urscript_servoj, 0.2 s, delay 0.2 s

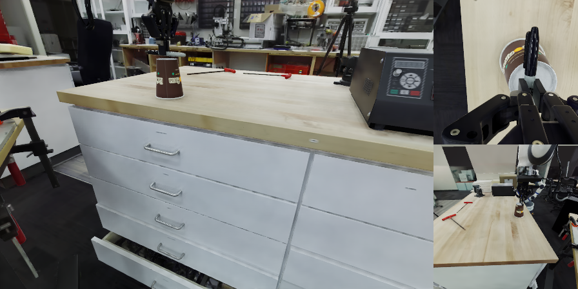R joints 22 8 -15 -131 4 139 58, 521 64 132, -2 1 -100, 81 59 -1, 11. Camera 321 -570 164, 46 76 -45, 86 -51 2
servoj([0.3815, 0.1391, -0.2614, -2.2891, 0.0717, 2.4188, 1.0127])
rq_move(224)

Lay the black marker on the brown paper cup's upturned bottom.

servoj([0.3822, 0.1702, -0.2589, -2.2816, 0.0797, 2.4538, 1.0099])
rq_move(255)
